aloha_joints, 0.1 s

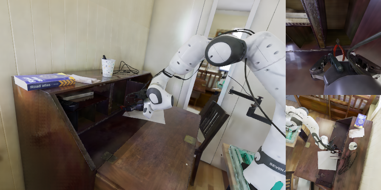R joints -3 49 -14 -98 158 148 26, 752 -206 40, 88 -8 -46, -10 -100 0, 49. Camera 359 601 461, 32 -89 -32, -91 -38 17
[-0.060, 0.849, -0.247, -1.703, 2.757, 2.581, 0.462, 0.56]

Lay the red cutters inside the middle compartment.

[-0.078, 1.002, -0.228, -1.436, 2.696, 2.687, 0.549, 0.10]
